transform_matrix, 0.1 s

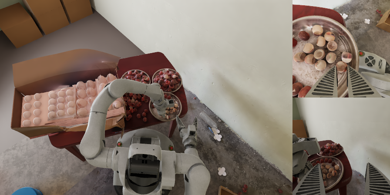R 360 -268 202, 94 -2 -35, -3 -100 0, 119. L 444 -130 40, 6 -23 -97, -97 -23 -1, 26. Camera -152 -1 1328, 50 1 -87, 7 -100 2
right matrix: 0.348 -0.027 0.937 0.360 -0.013 -1.000 -0.025 -0.268 0.938 -0.003 -0.348 0.202; gripper: 0.119
left matrix: 0.226 -0.972 0.063 0.444 -0.945 -0.235 -0.228 -0.130 0.237 -0.008 -0.972 0.040; gripper: 0.026

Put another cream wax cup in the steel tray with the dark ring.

left matrix: 0.180 -0.982 0.054 0.445 -0.957 -0.187 -0.223 -0.125 0.229 -0.011 -0.973 0.057; gripper: 0.027
